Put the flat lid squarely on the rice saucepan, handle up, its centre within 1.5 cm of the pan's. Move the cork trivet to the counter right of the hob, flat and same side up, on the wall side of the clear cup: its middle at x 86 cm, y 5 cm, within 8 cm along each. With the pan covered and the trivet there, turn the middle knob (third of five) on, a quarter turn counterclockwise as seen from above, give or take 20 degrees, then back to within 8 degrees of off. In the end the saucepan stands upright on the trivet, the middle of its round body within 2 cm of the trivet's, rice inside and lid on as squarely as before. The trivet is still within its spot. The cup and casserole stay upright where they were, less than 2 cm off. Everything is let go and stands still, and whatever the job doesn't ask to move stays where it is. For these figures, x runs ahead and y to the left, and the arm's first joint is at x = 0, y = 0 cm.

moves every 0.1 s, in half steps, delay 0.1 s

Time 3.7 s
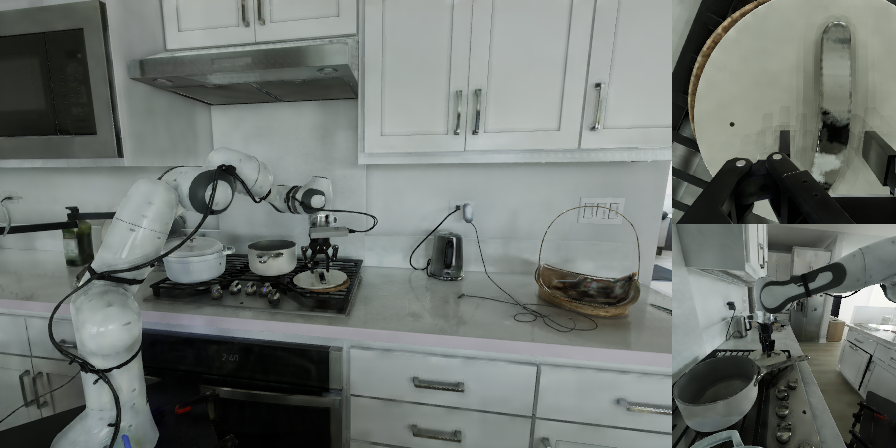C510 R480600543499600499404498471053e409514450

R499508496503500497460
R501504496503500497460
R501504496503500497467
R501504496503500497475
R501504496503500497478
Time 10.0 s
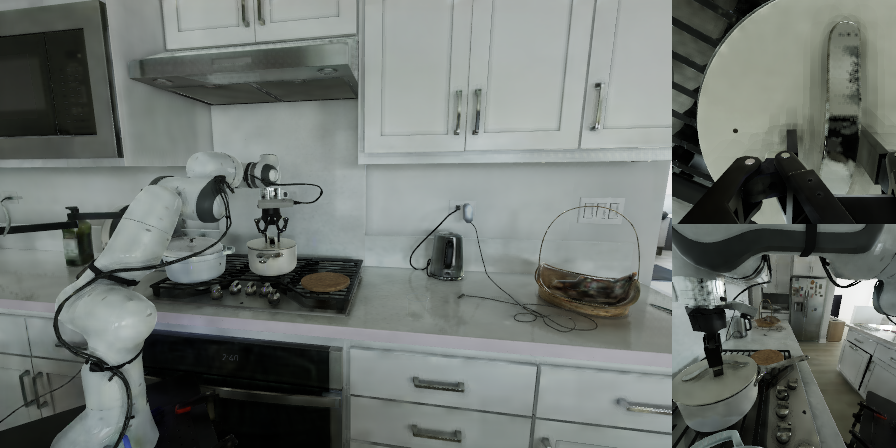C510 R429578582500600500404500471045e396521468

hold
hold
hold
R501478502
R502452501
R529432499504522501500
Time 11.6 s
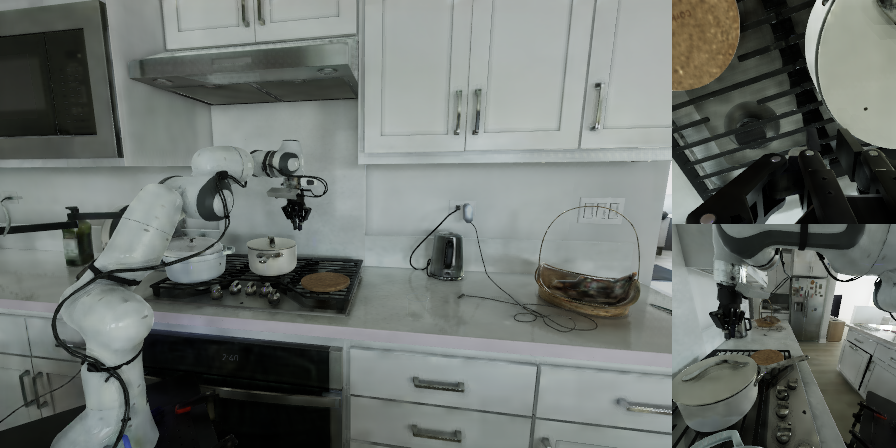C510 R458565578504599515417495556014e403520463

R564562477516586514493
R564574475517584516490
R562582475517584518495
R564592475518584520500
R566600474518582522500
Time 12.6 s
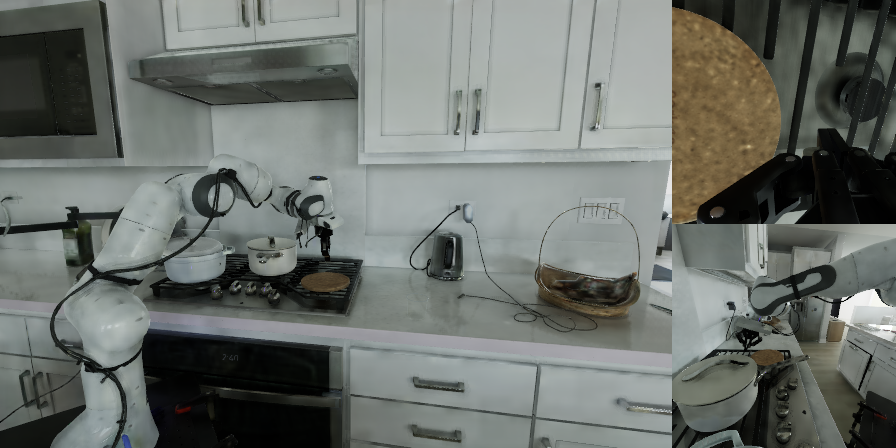C510 R488595570507595531509469594000e408518457

R508522514505514505500
R498508517503504503500
R494504518
R494504516
R494504516
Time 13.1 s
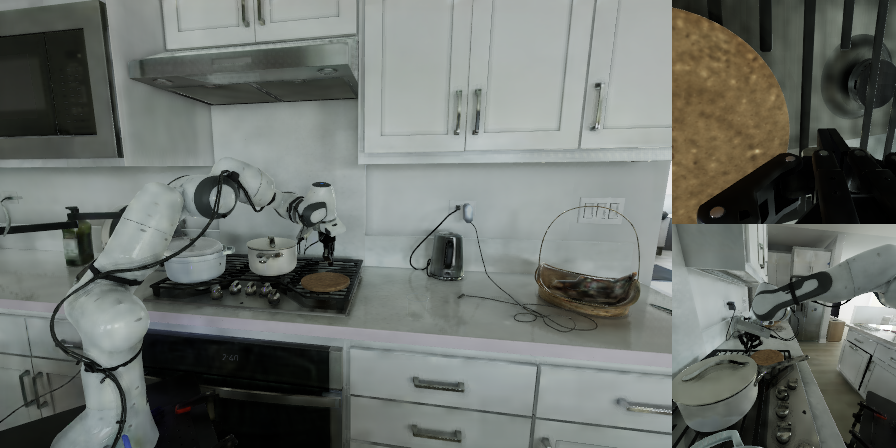C510 R490599569507594533519466592000e409519457

R496504516
R497504513
R503504512
R506502507
R507500504
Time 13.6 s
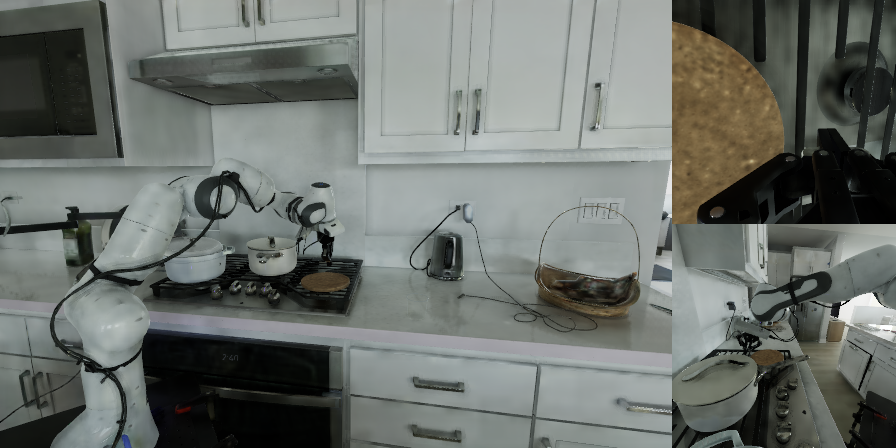C510 R489599571507594533519466592000e409519458

R504500501
hold
hold
R497498497
R497498497
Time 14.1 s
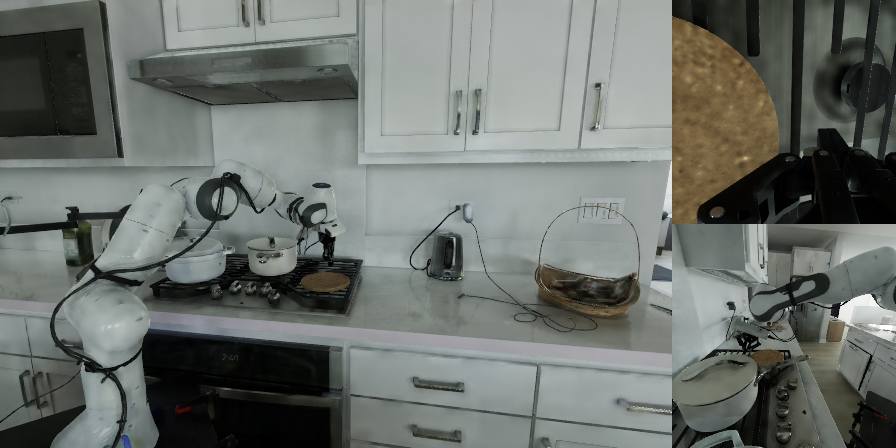C510 R490599572507594534519466592000e410520459

R497500497
hold
hold
R502516499
R504530501
R507544502
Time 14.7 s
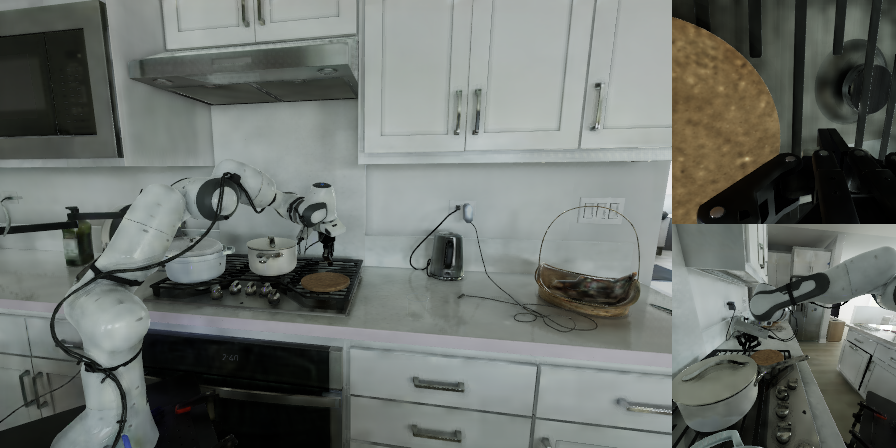C510 R490600572506594533518466592000e410521459

R507550504
R506536490
R502520477
R497506459
R491498444
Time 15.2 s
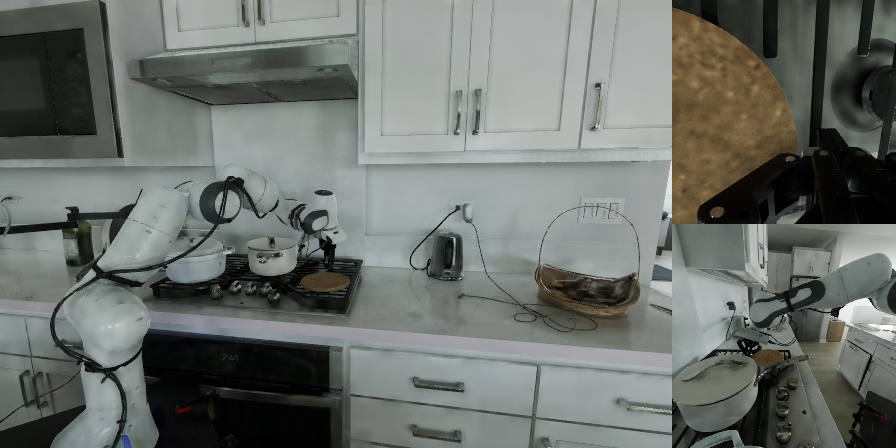C510 R490607571505595532518468593000e411522460

R486494431
R479492423
R476492419
R472492418
R470494419
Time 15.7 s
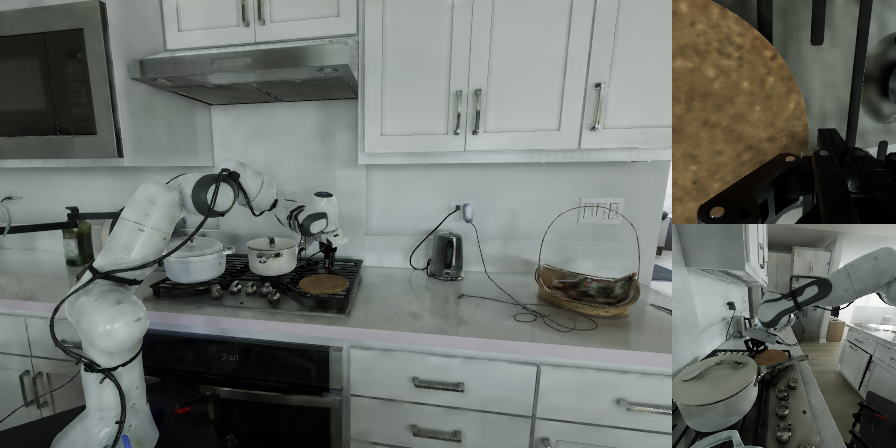C510 R490607562505594532518467593000e409517455

R470494419
R471494421
R471494421
R472494425
R472494427
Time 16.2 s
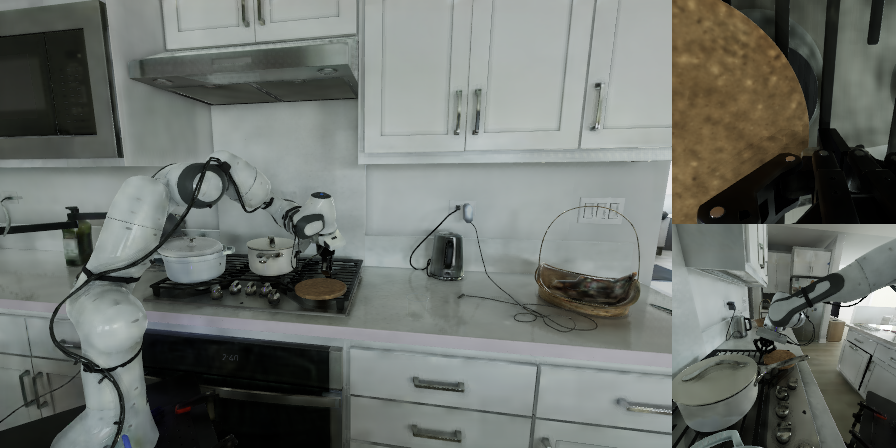C510 R488607550505594532519467593000e405511448

R475468445
R480440462505500497500
R479418435523498494514
R475410399539496492510
R470422351551496490518
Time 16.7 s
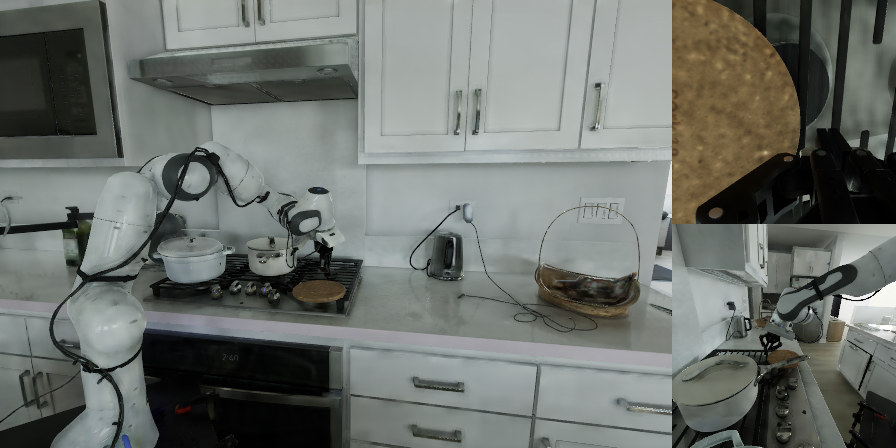C510 R487599544505592539518461590007e400505441

R462438318555498488509
R449464300552498484518
R440482299547500483510
R437508302547500483521
R432524307550498485512
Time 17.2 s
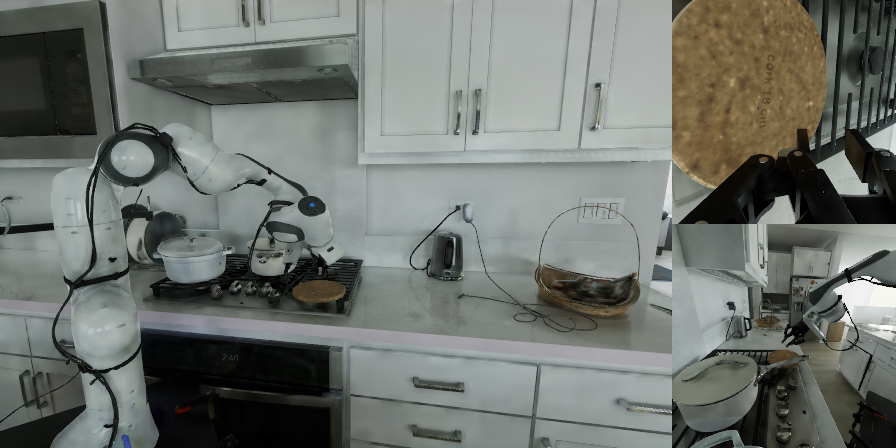C510 R486589515508571570514429569030e387496421

R435554335554496486513
R441580363557496487505
R454588419546498488500
R467588463533500491500
R480568493515498496500
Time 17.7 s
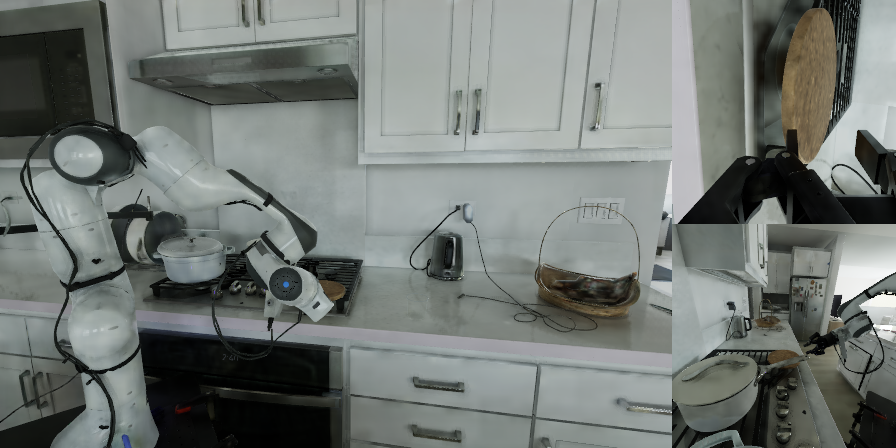C510 R478598489512539591506408539044e383495411

R485548504
R488530503
R491516498
R491512496
R491512496
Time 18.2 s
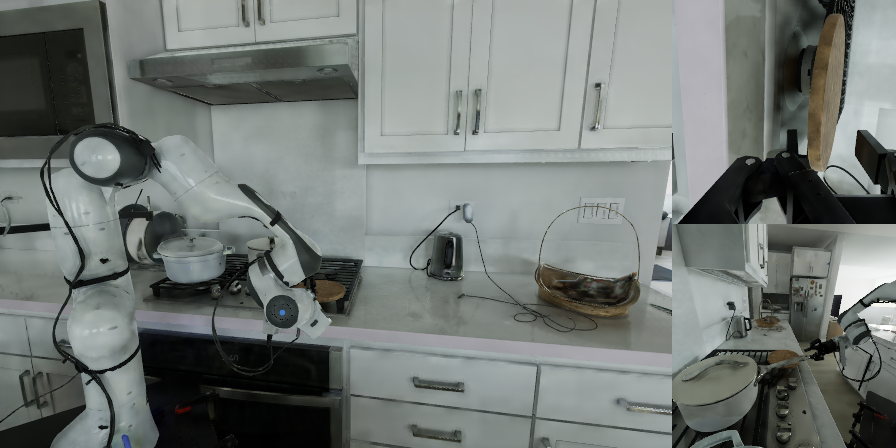C510 R477603489512534593504406533044e389496414

R491512496
R491512496
R491510496
R493508496
R497504497
R499502496
hold
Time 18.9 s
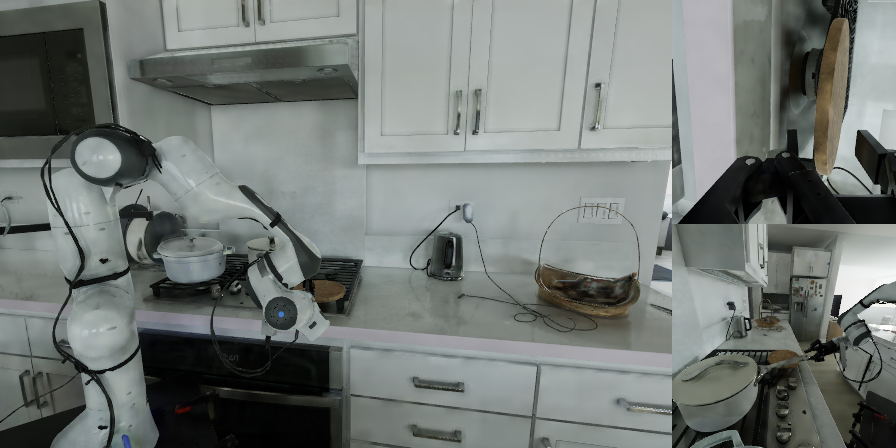C510 R476605489512534593505406534044e389496415

hold
hold
hold
hold
R500502525
R502506547
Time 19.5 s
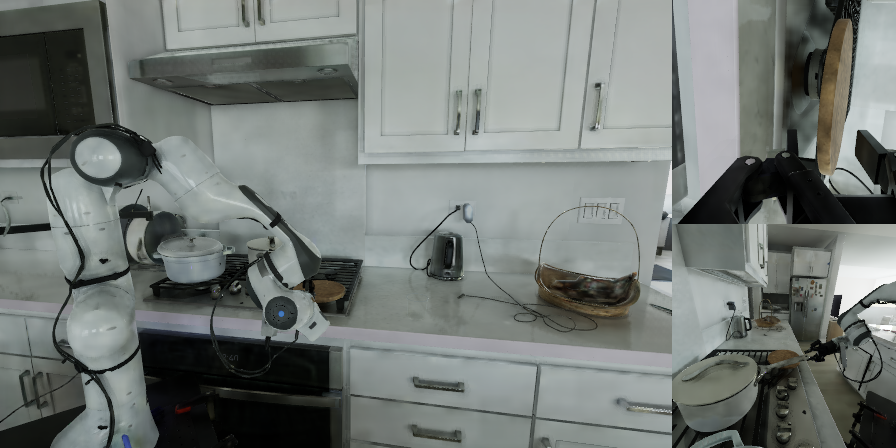C510 R476605489512535593505406535044e389496415

R506512562
R513518571
R518524568
R521528565
R523524546
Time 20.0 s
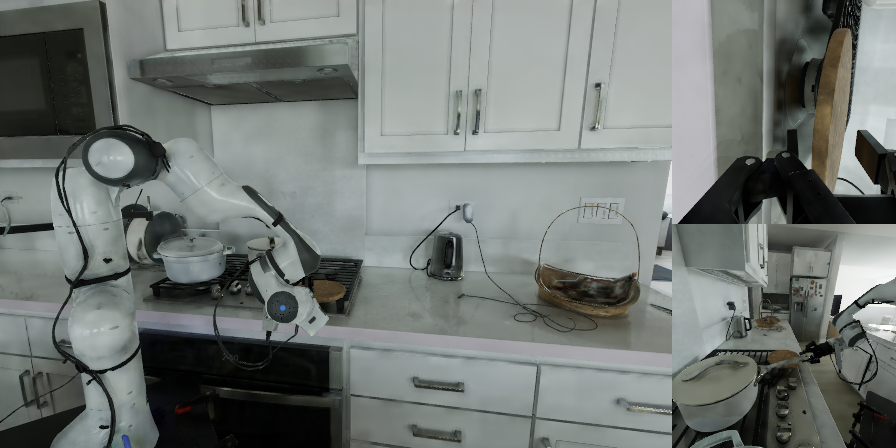C510 R475606498511535593505406535044e390496418

R520518530
R519512516501504498460
R517508510501504498460
R517506508501504498460
R515504509501504498468
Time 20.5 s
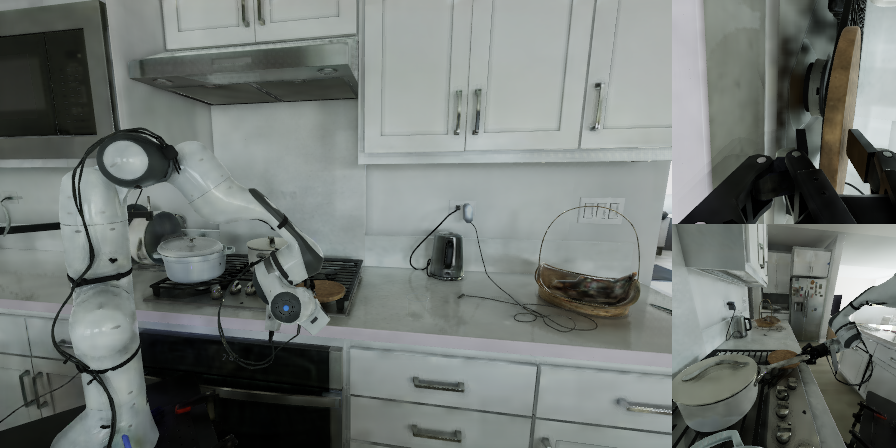C510 R476608502511535593505407535028e393497420

R513506509501502498477
R505512505500500500480
R504514501498500501480
R501512498498500501480
R499512496
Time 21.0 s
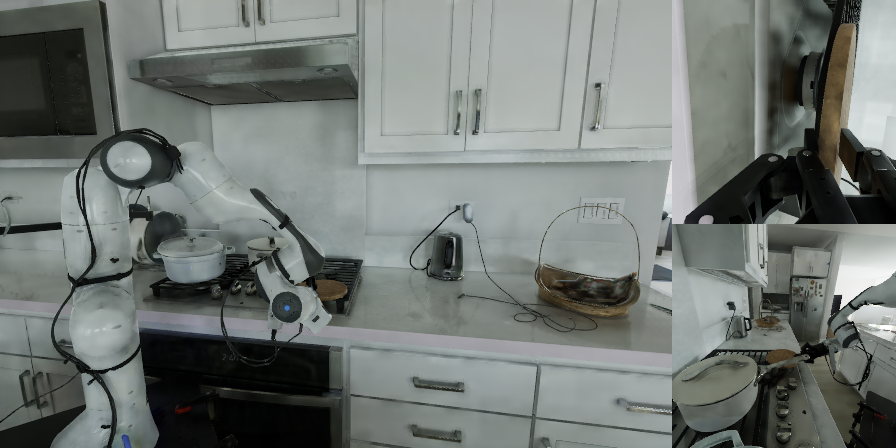C510 R478608503512534593504406534019e394498421

R498512494
R497512495
R498512494
R497488495
R497462495
R497432495
R496404493
R503388497
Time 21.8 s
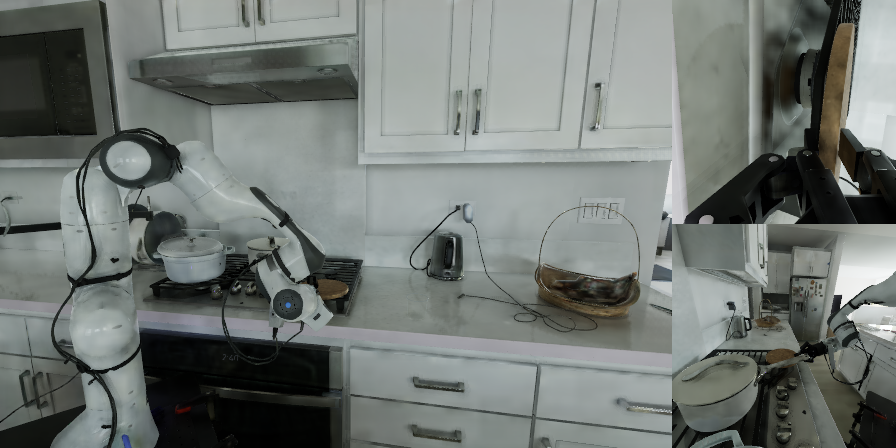C510 R479605504512535593504406534018e393497421

R512384499501502502482
R546408509501504502484
R575436519499506504486
R608462533499506504487
R634480545499506504487
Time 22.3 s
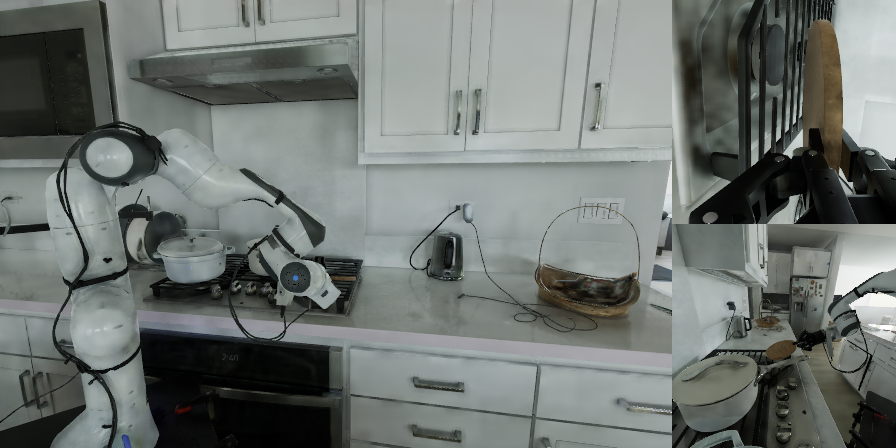C510 R487590505516534593504406534013e389496418

R651492555499506504487
R662498558499506504490
R669500558501508504490
R671498558501510504490
R670500554503510503490
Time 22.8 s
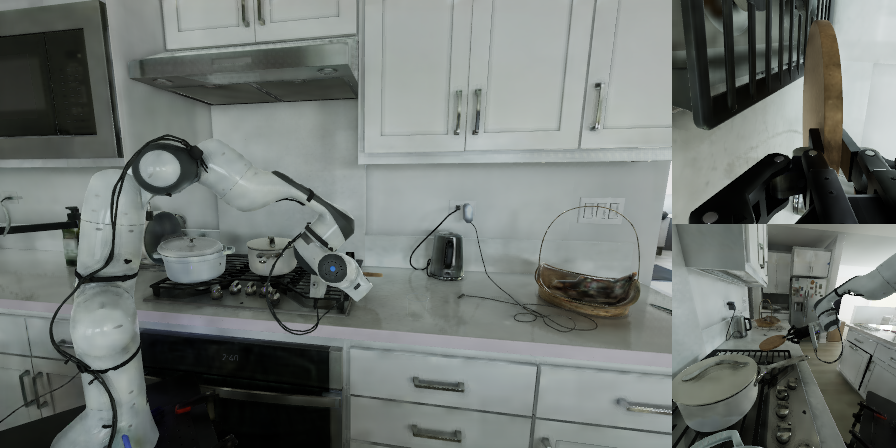C510 R512591514520536591506407536012e405503429

R667498553505510503490
R639512541505510503490
R615524534505508503490
R575532519507506504490
R546532510507504504490
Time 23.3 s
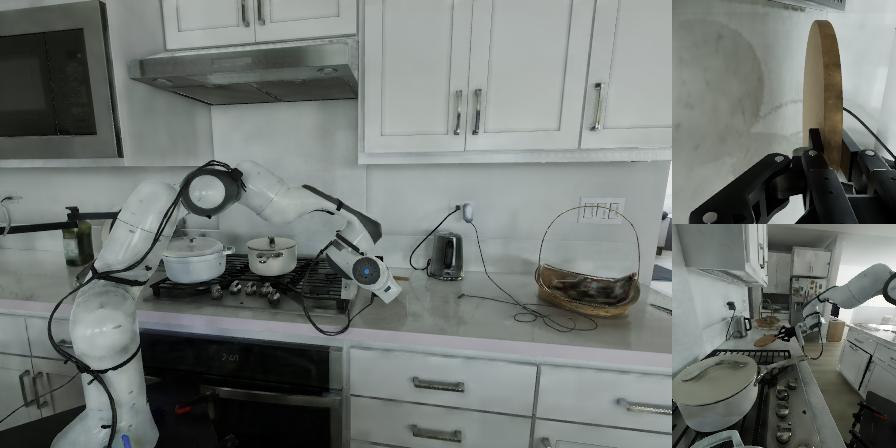C510 R536599523524537590508407537012e420516439

R528508503507504502490
R519484501508502500490
R512468499506500500490
R508466498506500500490
R507466496506500500490
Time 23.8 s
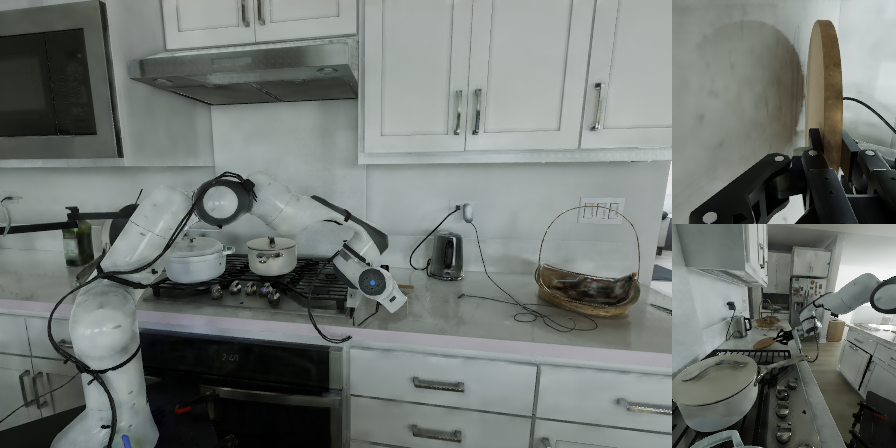C510 R539605524525537589510407536013e425522442

R507466496506500500490
R505468495
R499474496
R494482500
R490488501
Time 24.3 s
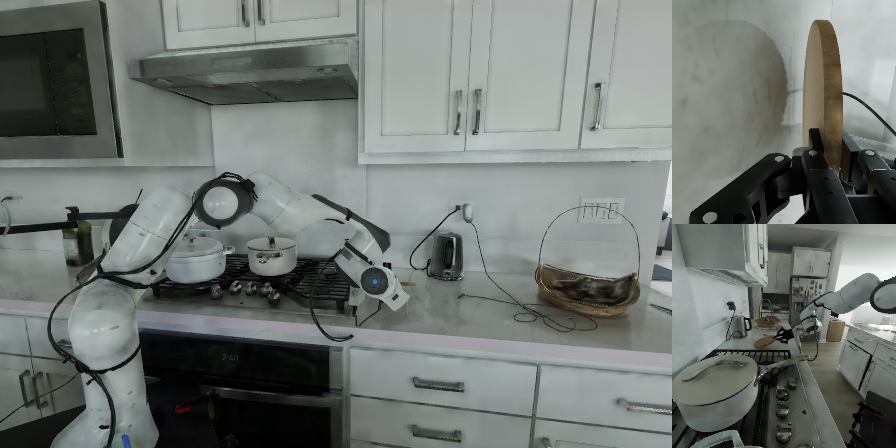C510 R542602523526535590509406534012e426522441

R490494501
R491498498
R491502496
R493504496
R493504496
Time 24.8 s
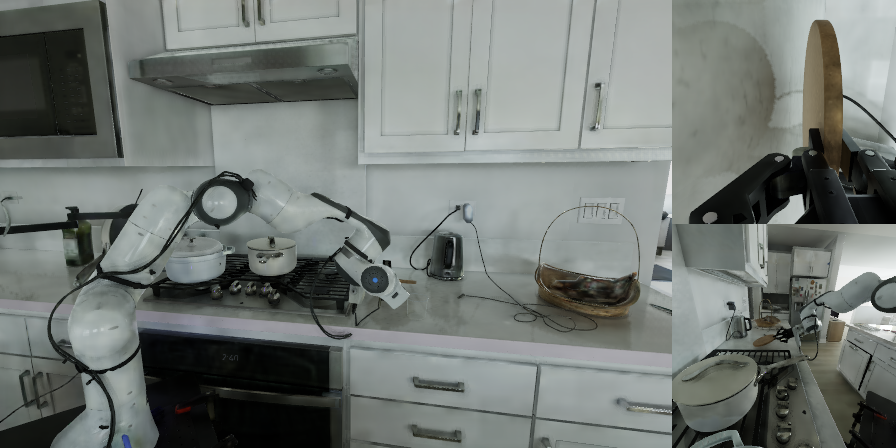C510 R541601524525534591510406533012e425521440

R495502497
R497500497
hold
hold
hold
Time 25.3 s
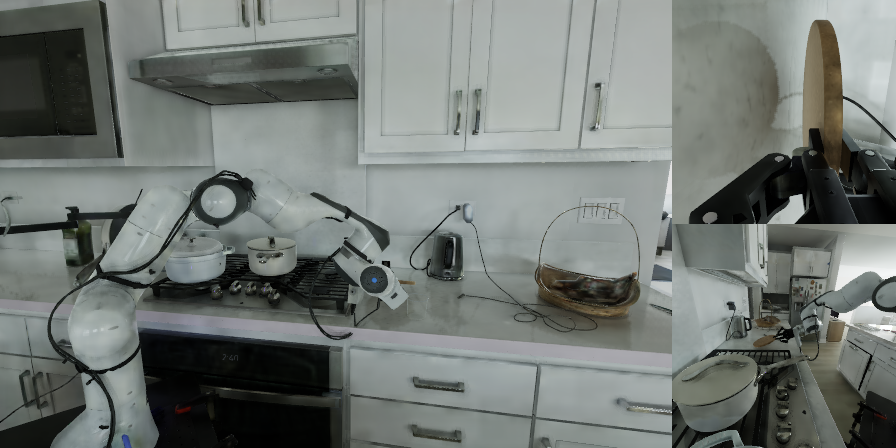C510 R540601523525535590510406533012e425521440

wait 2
R502518499
R502534499
R502546499492500500490
R504552499484500502490
R506554498476500502514
R510554499470502506512
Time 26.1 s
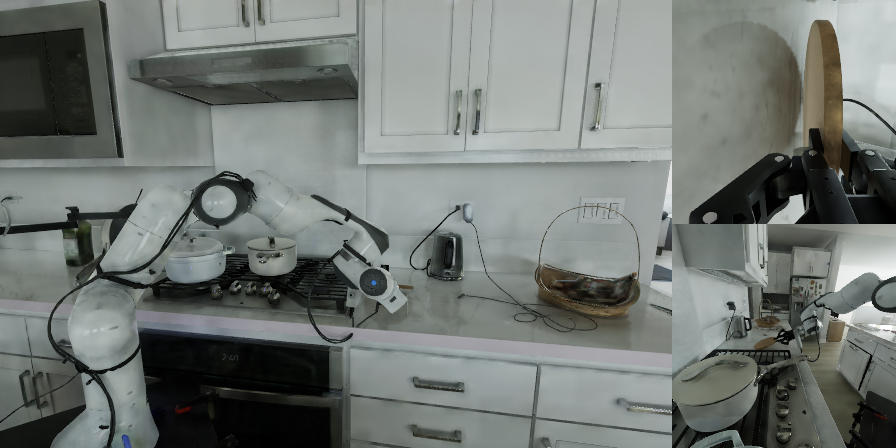C510 R539605522523538590511407536013e425521440

R509560494465502507522
R510554491466504505515
R512538474476504502508
R510526460485504500500
R506506447487504499500
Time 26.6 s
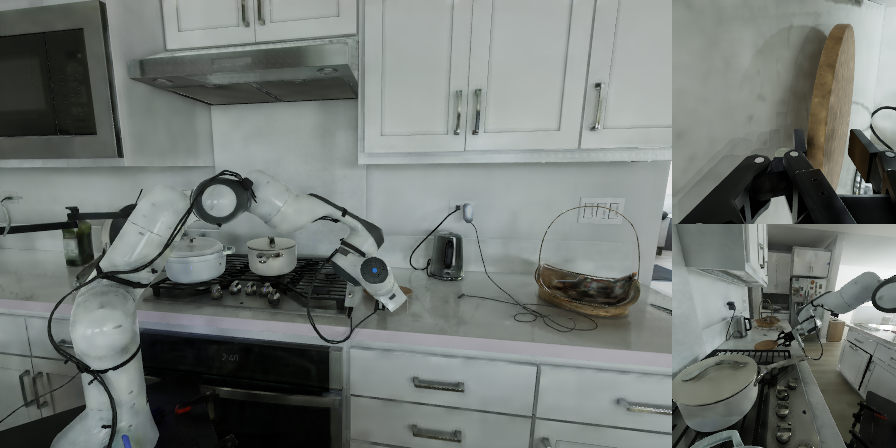C510 R537612520520553583514415551035e424520442

R499492440486504502500
R492448446476502504500
R488408454467502507500
R452388492470518520500
R417386528479534530500
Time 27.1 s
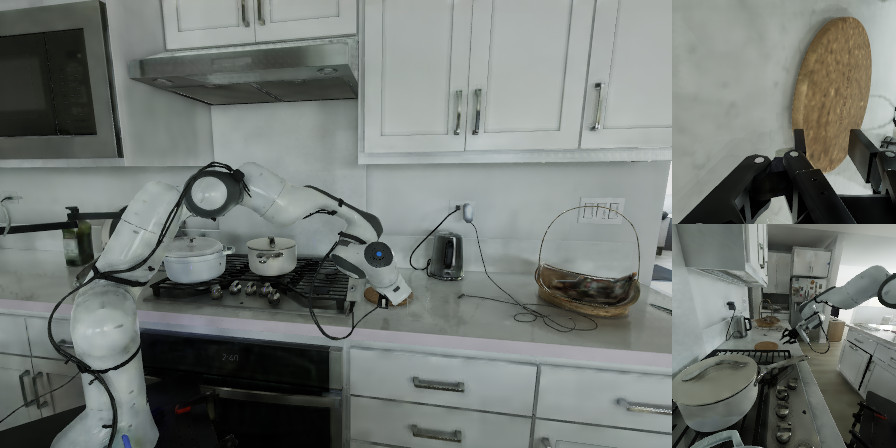C510 R537606509518564574518423562035e420516439

R380400548485542535500
R360416550486546535500
R350426534488546532500
R348428522489544530500
R345430510493542527500
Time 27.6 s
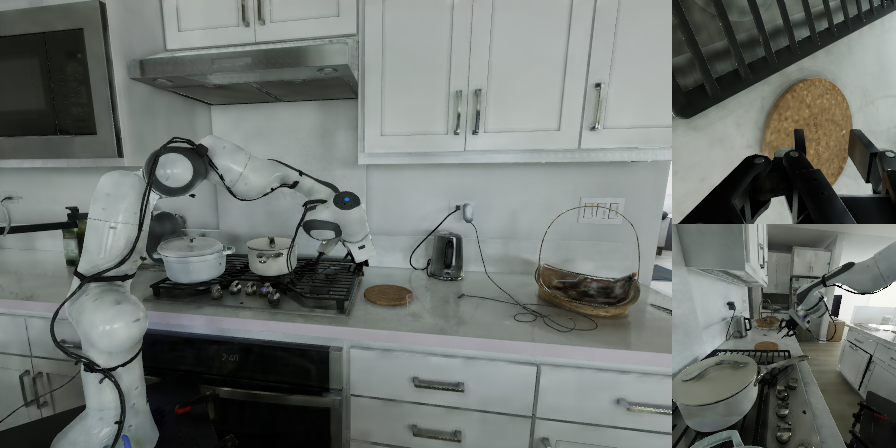C510 R516587518518576562549438562035e401503434

R344430506494542524500
R341434503495540522500
R338436506497540519500
R337438508496538518500
R335440511496538516500
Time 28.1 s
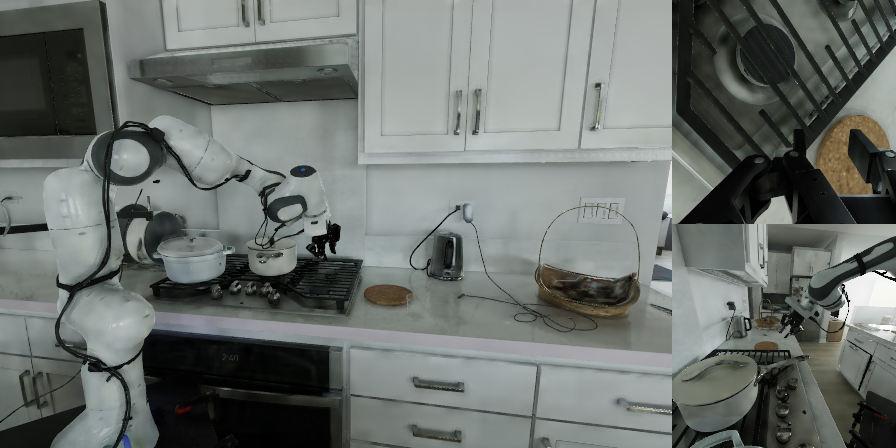C510 R486575521518584551572453551035e383495418

R337446510496538516500
R337452508496538516500
R340462505494538516500
R342468505493540514500
R343480509491542515500
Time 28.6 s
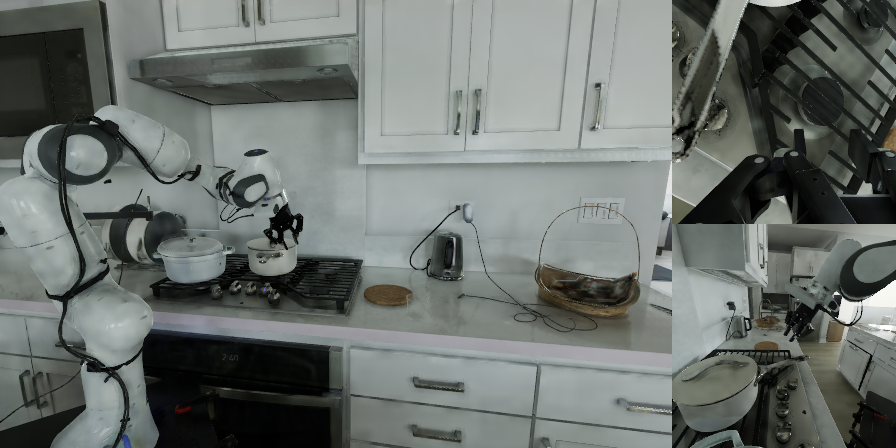C510 R454567524520589542587464535035e368495405

R345490515491544515500
R350512521490546515500
R357528530489548513500
R385564541487550512500
R409592553487550512500
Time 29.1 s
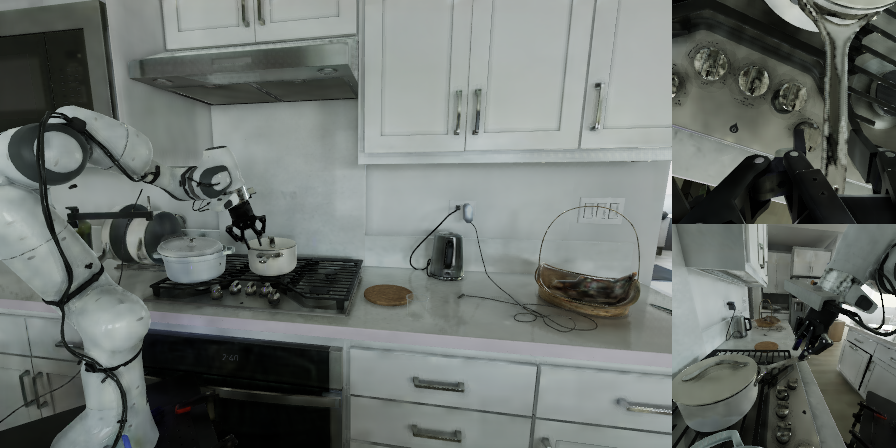C510 R423569526521594528596475512035e357496402

R450614561487546512500
R482628571489540511500e506498639
R505608571492530510500
R510584576499522511500e488510627
R504546569505514511500e497508590
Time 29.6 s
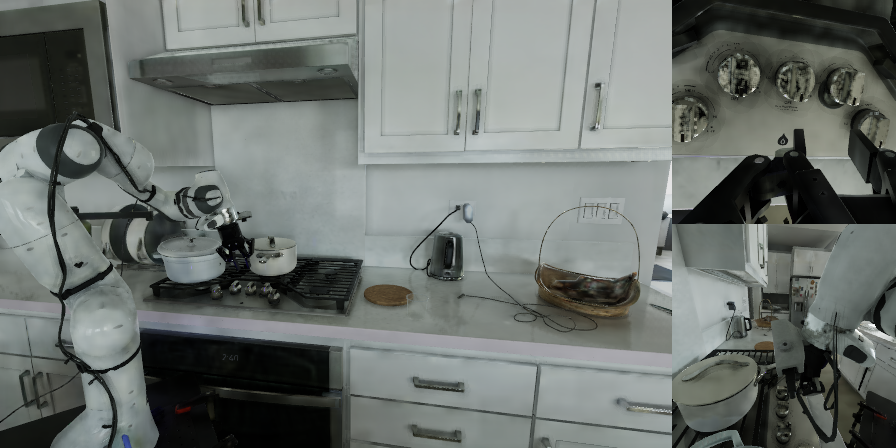C510 R414591529525596510597476489035e353496415

R498512561509506510500
R490486556513502509500
R488476555515498509500
R485476552514498507500
R486478549512498507500
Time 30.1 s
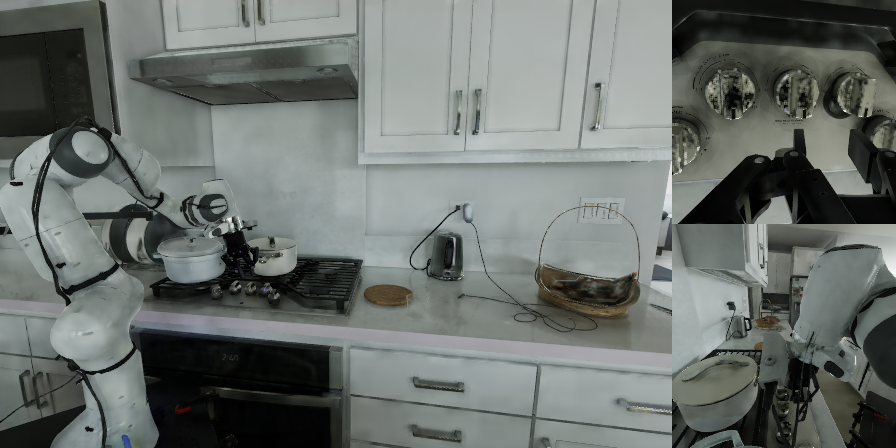C510 R416597532524597507596477484035e351498424

R488482540510498508500
R493490529506498507500
R498498515503498505500
R500504506
R500504500
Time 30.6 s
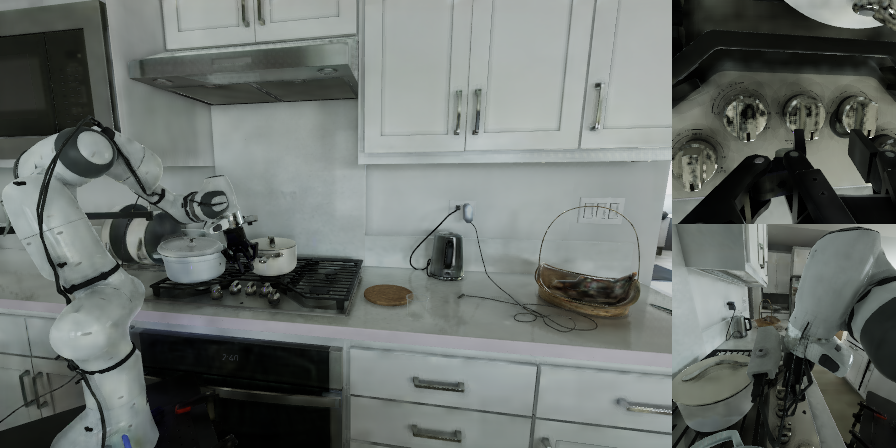C510 R414594537521597512597481483035e352497425

hold
hold
hold
hold
hold
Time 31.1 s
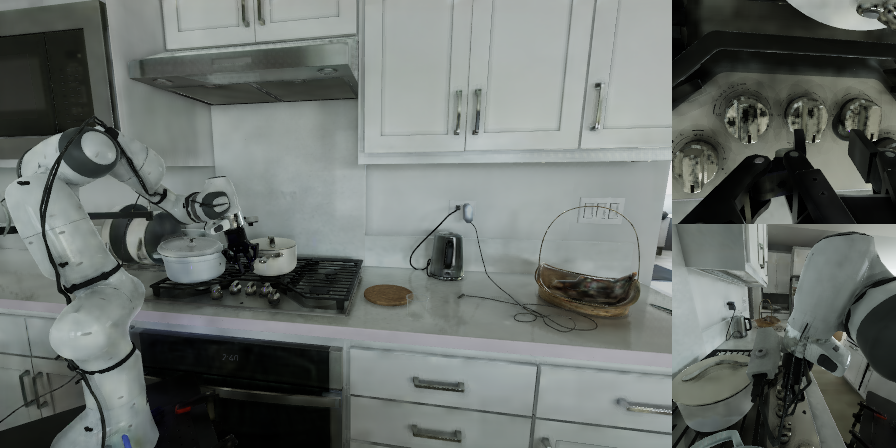C510 R414595538520597512597482484035e353497425

hold
hold
hold
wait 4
R499502496
R499504496
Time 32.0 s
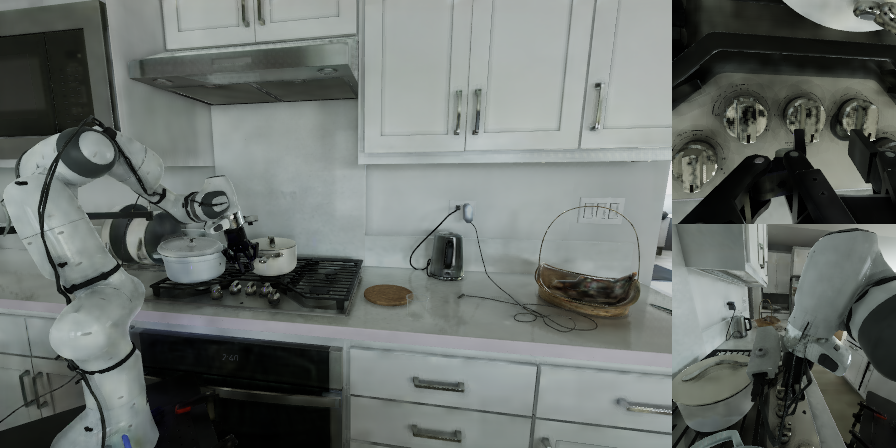C510 R415594538521597513597481484035e353497426

R499504496
R504526499
R509546502502500499500
R510558506e509502525
R511562510e510504530
R509556510
R507548512
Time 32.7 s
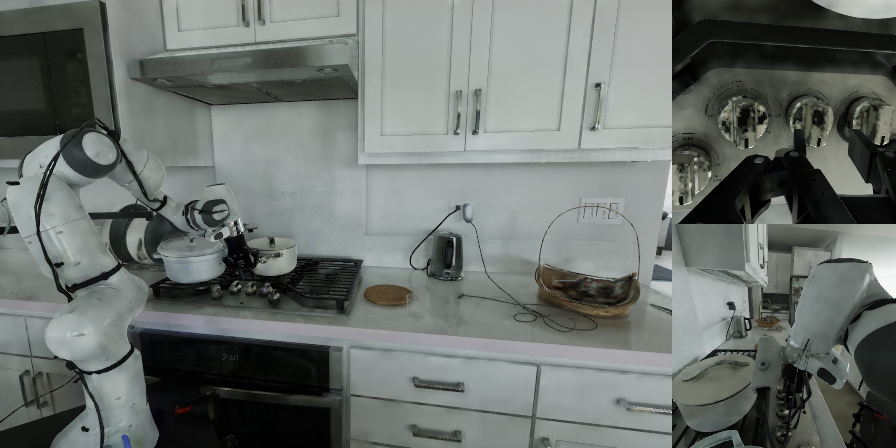C510 R415602537522597512597480484035e352498428

R506542513
R504538515e501506529
R502526516e498506523
R504514514
R505502511504498499465
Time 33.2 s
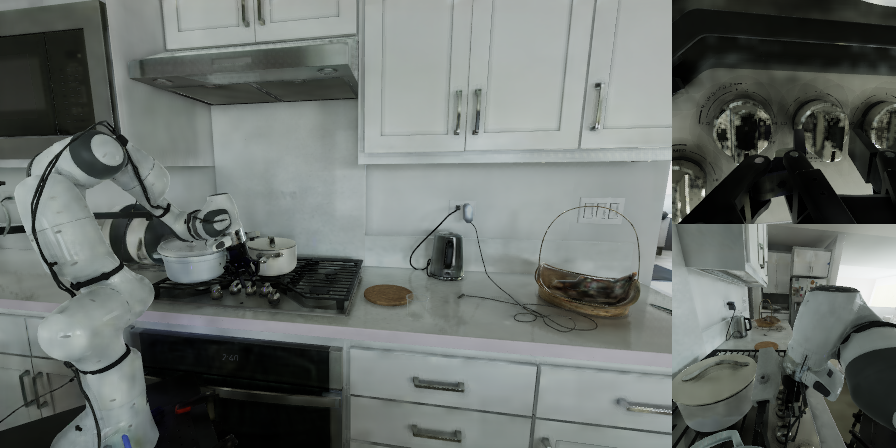C510 R415609537521597512597482484035e353499432

R505498511504498499465
R505498511504498499468
R505500509504498499477
R501502510502498499481
R501500510502498499481
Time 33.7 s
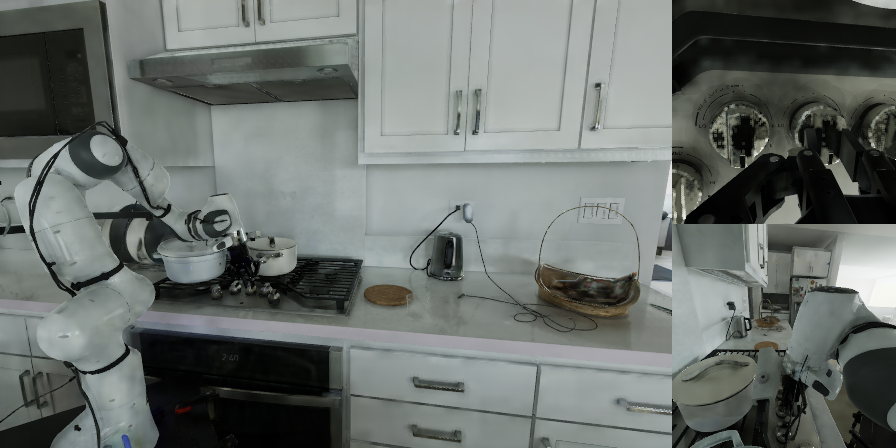C510 R416609537521597513597481484019e352499433

R501502510502498499481
R501502510
R501500510
R501502510
R501502510
R501502510499484498490
R501504510495470495490
R501506510490456494490e503502510
R501506510488446493490e508500508
R498508509486442493490
R498508509486440493490
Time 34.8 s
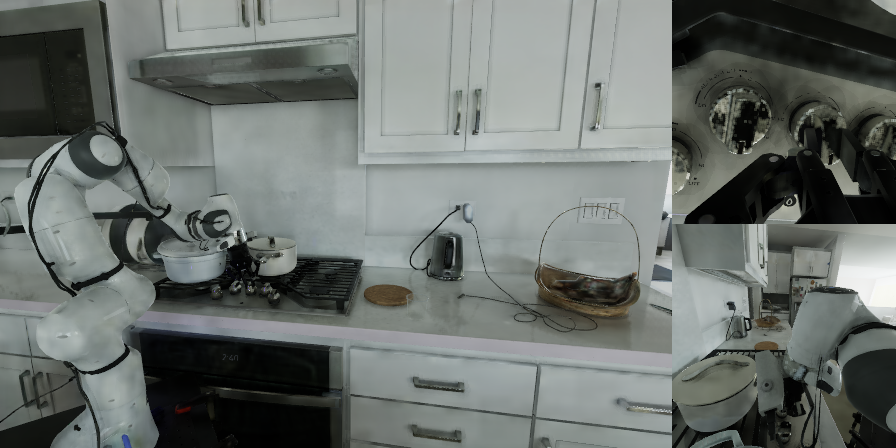C510 R416609537521597512597478506019e352499433

R498508509486440493490
R498508509486438493490
R496508507484438496490
R496508507485436498490
R496508507485436498490
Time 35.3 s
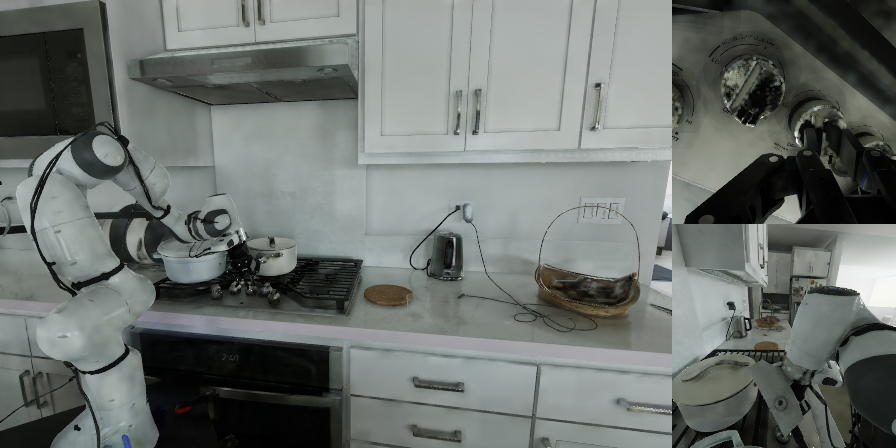C510 R416609537524597511587474542019e353499433

R496508507487436499490
R495508505487436499490
R495508505487436499490
R495508505487436497490
R495508503487438497490
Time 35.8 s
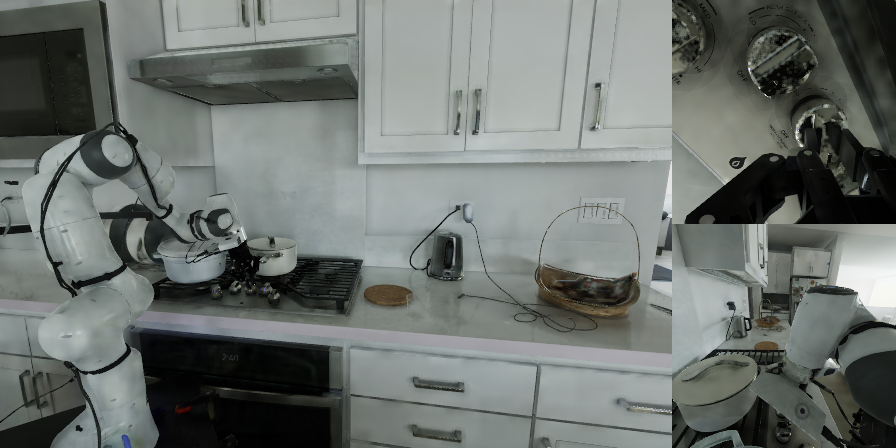C510 R417609538523597511563477574018e358497431

R495508503488438495490
R495508503488436495490
R494508502490442494490
R494508502490450494490
R494508502493466498490
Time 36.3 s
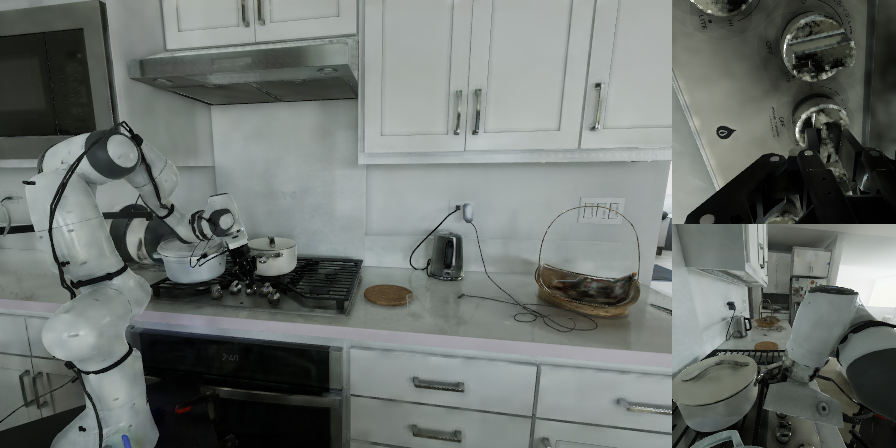C510 R417609538522597513531481593018e361497430

R494508500496480499490
R494508500496488499490
R494508500498492501490
R494508500498494501490
R494508500
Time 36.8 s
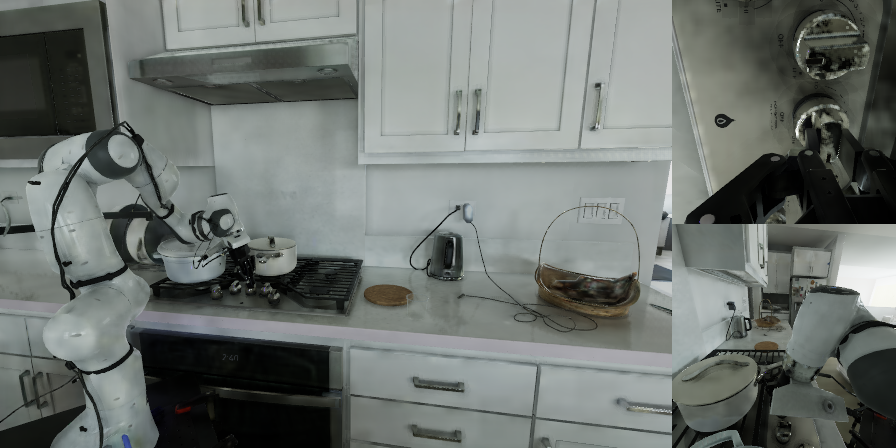C510 R417609538523597513521482596017e362497430

R494508500
R494508500
R494508500
R494508500
R494508500
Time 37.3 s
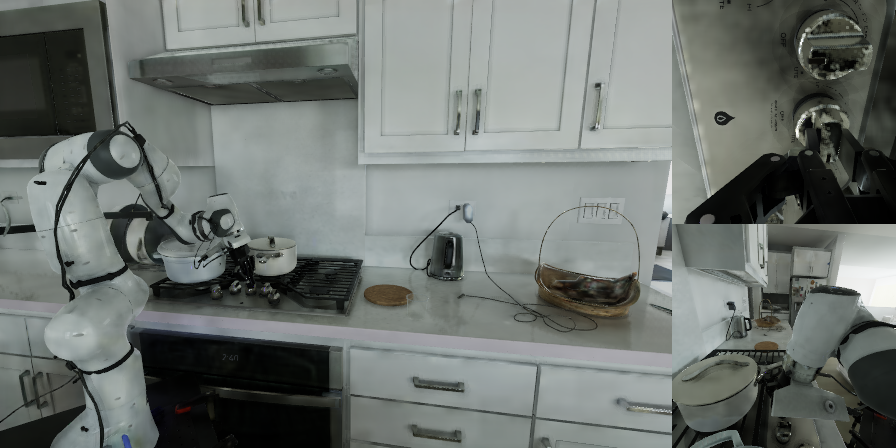C510 R417609538523596513519482597017e363496429

R496508499501516504490
R496508499504528507490
R498508499506544509490
R498508499509554510490
R498508499511560511490
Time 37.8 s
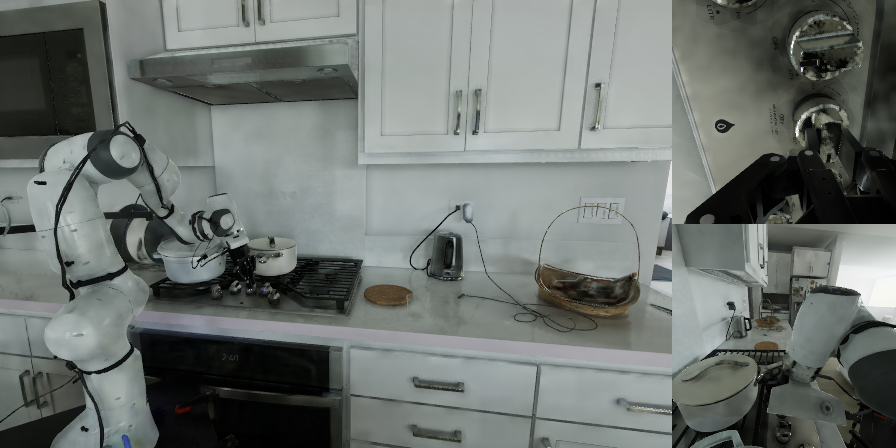C510 R417609538523596513530481593018e363496429

R498508499511562511490
R498508499513564511490
R498508501513564511490
R498508501514564513490
R496508501514566513490
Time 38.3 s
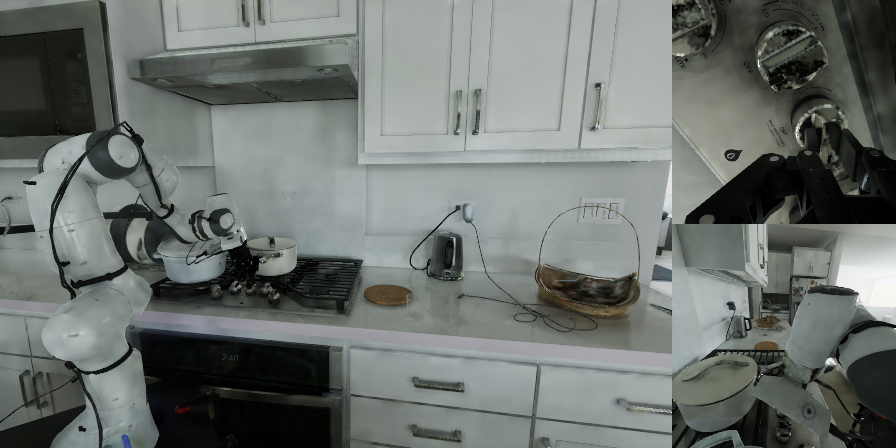C510 R417609538523597511560477576018e361497430

R496508501516566512490
R496508501515566510490
R496506501515564510490
R497506503515564510490
R497504503517564510490
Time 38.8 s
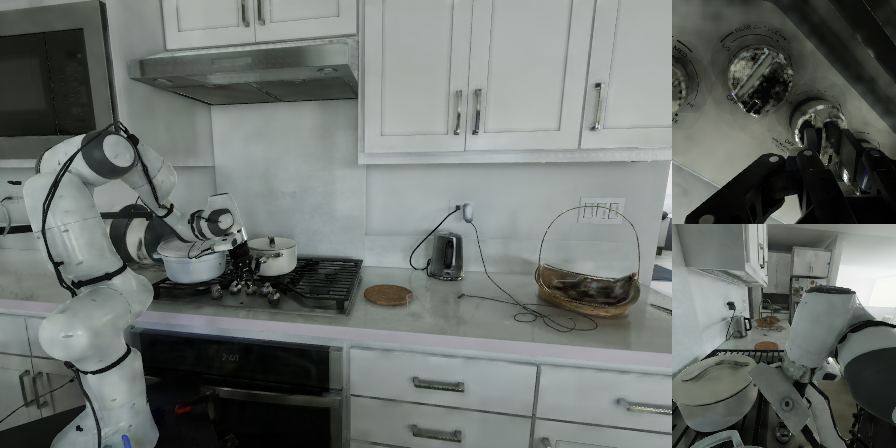C510 R416609538521597511585476547019e358497431

R497502503517564508490
R497500503517564508490
R497498503516564506490
R497498503516564506490
R497496503516564506490e417530522
